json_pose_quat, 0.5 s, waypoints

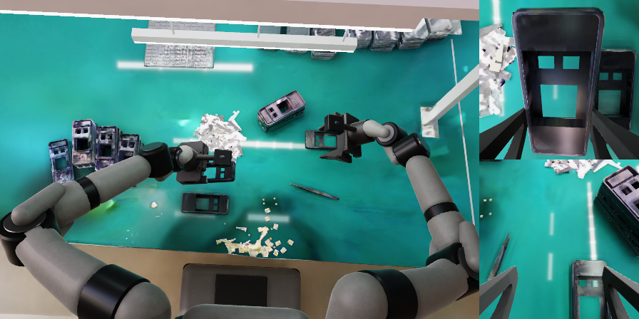R 477 -183 111, -2 70 -72, 100 3 0, 75. L 386 126 80, 0 -34 -94, -100 -2 1, 54. Camera 76 19 1169, 31 1 -95, 7 -100 1
{"right": {"position": [0.477, -0.183, 0.111], "rotation": [0.270, -0.643, -0.666, -0.263], "gripper": 0.075}, "left": {"position": [0.386, 0.126, 0.080], "rotation": [0.123, 0.705, -0.688, 0.119], "gripper": 0.054}}

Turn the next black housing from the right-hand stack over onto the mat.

{"right": {"position": [0.491, -0.197, 0.093], "rotation": [0.201, -0.670, -0.688, -0.194], "gripper": 0.076}, "left": {"position": [0.389, 0.137, 0.058], "rotation": [0.056, 0.710, -0.700, 0.057], "gripper": 0.044}}
